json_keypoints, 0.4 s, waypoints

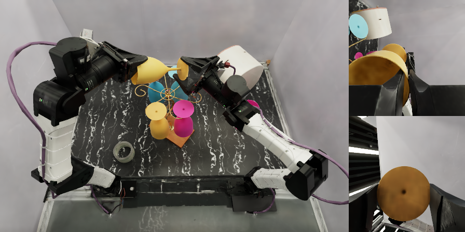R 292 -4 467, 68 70 22, -3 32 -95, 75. L 248 111 552, 81 -53 -23, 4 -34 94, 6. Camera -185 8 959, 51 2 -86, -1 -100 -3
{"right": {"points": [210.4, -88.6, 440.3, 292.9, -19.7, 511.7, 290.5, 10.9, 421.8]}, "left": {"points": [150.5, 175.1, 579.4, 248.7, 106.6, 563.8, 247.6, 115.4, 539.6]}}

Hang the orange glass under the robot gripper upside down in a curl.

{"right": {"points": [212.0, -94.4, 465.8, 289.7, -10.8, 518.7, 293.1, -0.7, 444.0]}, "left": {"points": [144.5, 189.0, 545.3, 243.6, 120.7, 547.8, 244.2, 123.7, 528.0]}}
